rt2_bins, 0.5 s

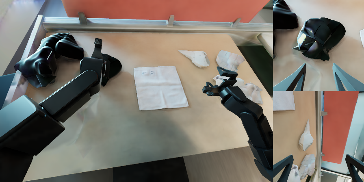R 476 -264 181, 97 -1 -26, 26 0 97, 100. L 542 307 192, 61 6 -79, -10 -98 -15, 50. Camera 181 219 648, 44 -14 -88, -11 -99 10

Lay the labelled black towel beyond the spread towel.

0 128 128 128 128 128 128 0 123 135 119 136 138 141 129
